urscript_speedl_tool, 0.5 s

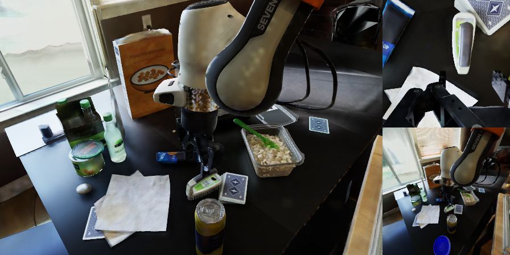R 1 423 413, -5 100 -4, 57 0 -82, 59. Camera 538, -2 61 80, 100 3 0

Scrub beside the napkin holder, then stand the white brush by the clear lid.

speedl(in_tool([0.008, 0.000, 0.068, 0.00, 0.00, 0.05]), a=5)
rq_move(78)
